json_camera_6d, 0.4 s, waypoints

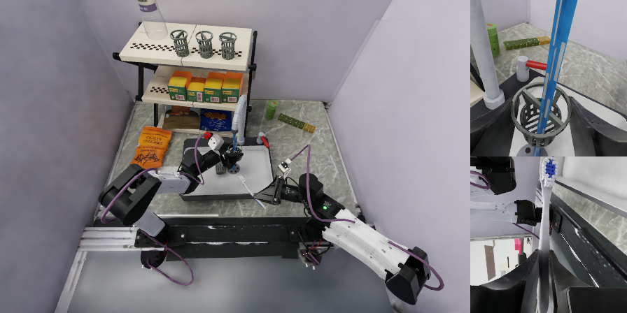R 83 143 736, -91 -16 37, 30 36 88, 12. L 6 -31 802, 83 -52 19, 53 66 -53, 57. Camera 864, 2 -51 -86
{"right": {"position": [0.083, 0.143, 0.736], "rotation": [0.277, -0.918, 0.284, 0.297, 0.363, 0.883], "gripper": 0.012}, "left": {"position": [0.006, -0.031, 0.802], "rotation": [-0.151, -0.542, -0.827, 0.532, 0.660, -0.530], "gripper": 0.057}}

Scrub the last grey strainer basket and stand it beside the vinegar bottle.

{"right": {"position": [0.082, 0.142, 0.736], "rotation": [0.275, -0.917, 0.287, 0.295, 0.365, 0.883], "gripper": 0.000}, "left": {"position": [0.006, -0.031, 0.802], "rotation": [-0.150, -0.543, -0.826, 0.529, 0.662, -0.531], "gripper": 0.016}}
